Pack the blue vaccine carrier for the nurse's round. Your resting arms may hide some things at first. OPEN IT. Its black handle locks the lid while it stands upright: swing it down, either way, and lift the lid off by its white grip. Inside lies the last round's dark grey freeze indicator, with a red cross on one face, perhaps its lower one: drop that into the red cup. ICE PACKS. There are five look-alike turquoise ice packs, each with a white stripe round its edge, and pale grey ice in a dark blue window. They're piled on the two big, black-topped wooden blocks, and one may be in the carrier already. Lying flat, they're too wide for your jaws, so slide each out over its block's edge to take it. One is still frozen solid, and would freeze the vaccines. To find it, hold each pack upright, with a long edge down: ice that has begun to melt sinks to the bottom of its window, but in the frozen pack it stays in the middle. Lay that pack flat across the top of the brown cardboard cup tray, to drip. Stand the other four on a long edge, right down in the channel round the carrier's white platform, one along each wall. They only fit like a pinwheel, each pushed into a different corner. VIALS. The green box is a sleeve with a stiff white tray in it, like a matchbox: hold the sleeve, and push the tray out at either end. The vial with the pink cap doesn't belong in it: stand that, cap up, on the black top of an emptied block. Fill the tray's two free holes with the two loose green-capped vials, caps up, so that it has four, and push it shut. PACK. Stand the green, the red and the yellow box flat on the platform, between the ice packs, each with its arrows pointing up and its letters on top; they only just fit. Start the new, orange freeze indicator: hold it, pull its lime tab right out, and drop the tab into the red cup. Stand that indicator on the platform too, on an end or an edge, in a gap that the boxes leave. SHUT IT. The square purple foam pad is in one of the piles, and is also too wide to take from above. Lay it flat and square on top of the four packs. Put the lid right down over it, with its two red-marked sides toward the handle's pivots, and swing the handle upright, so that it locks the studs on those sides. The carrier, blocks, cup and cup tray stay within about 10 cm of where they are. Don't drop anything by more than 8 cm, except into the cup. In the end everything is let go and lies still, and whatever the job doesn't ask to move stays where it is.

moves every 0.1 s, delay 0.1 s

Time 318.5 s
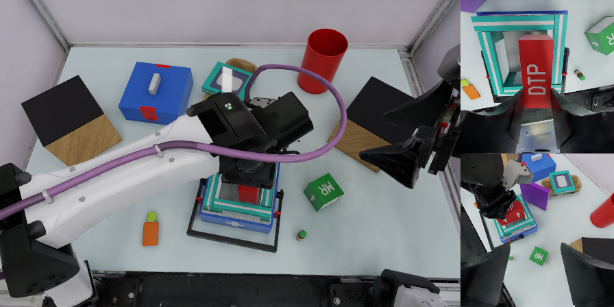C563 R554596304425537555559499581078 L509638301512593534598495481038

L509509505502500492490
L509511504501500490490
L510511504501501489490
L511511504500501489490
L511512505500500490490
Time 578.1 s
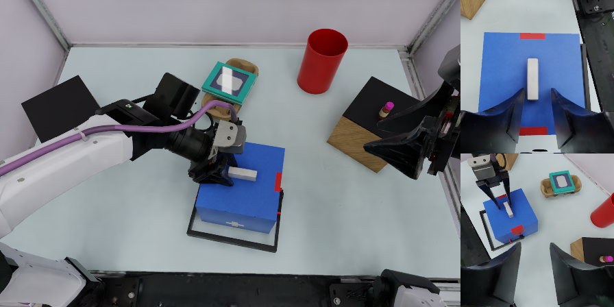C563 R554596304425537555559500581045 L502640306582554482482494402040

L500472504505501494500
L503470506506501493500
L505469507507501492500
L505469508507500492500
L505470508507500492500
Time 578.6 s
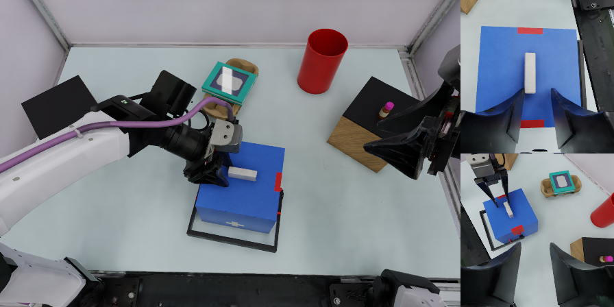C563 R554596304425537555559500581045 L500640305581555481482492402040

L505472507507500492500
L504480505505500494500
L503490503503500496500
L502499502
L501503502
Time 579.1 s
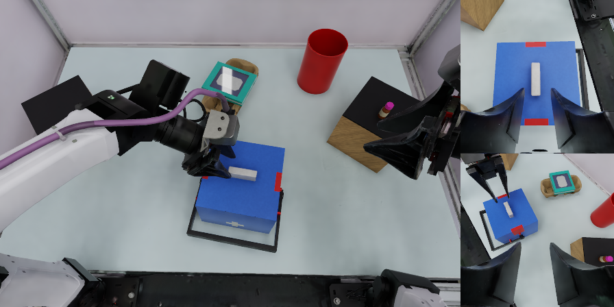C563 R554596304425537555559500581045 L502632307585550484481501402040

L500504501
L500504500
L499505500
L499505499
L499505499
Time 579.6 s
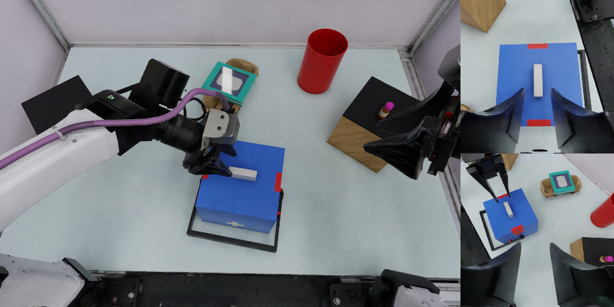C563 R554596304425537555559500581045 L502632307586549484481502402040

L499505499
L499505499
L499505499
L494502495505497503516
L489500491511494505516
L477495476526487507512
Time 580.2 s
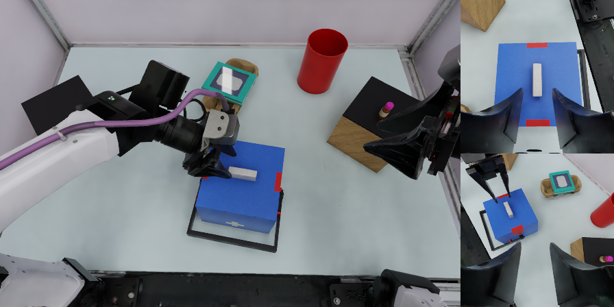C563 R554596304425537555559500581045 L501633307585550485482501402049

L469484466540482507500
L472483457553478505500
L477484464560473503500
L491502470559470500500
L501516475556467499500
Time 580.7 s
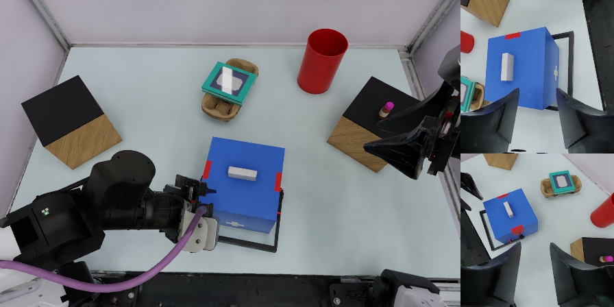C563 R554596304425537555559500581045 L493632283583553516488546412055

L513535473554469499500
L522545463555473498500
L530543463551478496500
L533538466545481494500
L521525481536483492500
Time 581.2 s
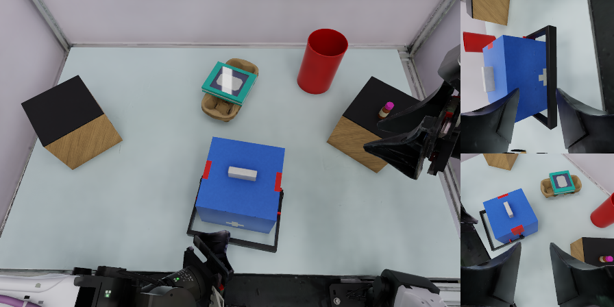C563 R554596304425537555559500581045 L500654268574549546483580442055

L509507497525485490500
L504479511514486484500
L502472510508489485500
L499478507506492490500
L497485505506493495500
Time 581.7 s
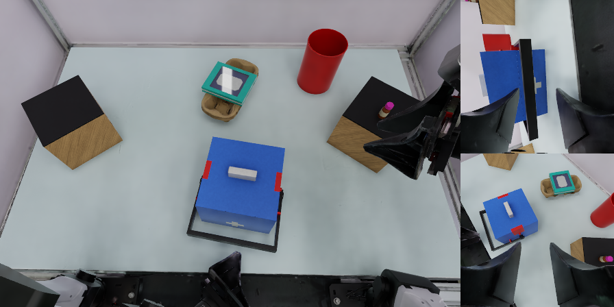C563 R554596304425537555559500581045 L505663264572535560488591461055

L496488505506494497500
L496489504505495497500
L497490504505495498500
L498493503503496498500
L498495502502498499500
